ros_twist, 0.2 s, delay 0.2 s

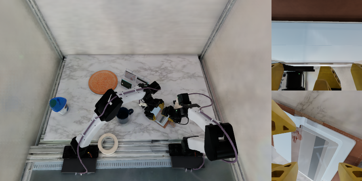R 205 -210 35, 19 45 -87, -34 -80 -49, 49. L 226 -163 30, -38 -53 -76, 80 -60 1, 84. Camera -160 16 970, 51 -3 -86, -2 -100 2

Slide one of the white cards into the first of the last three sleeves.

right_twist: {linear: {x: 0.003, y: 0.023, z: 0.001}, angular: {x: 0.00, y: 0.00, z: -0.03}}
right_gripper: {position: 0.050}
left_twist: {linear: {x: 0.000, y: 0.000, z: 0.000}, angular: {x: 0.01, y: 0.01, z: 0.00}}
left_gripper: {position: 0.079}
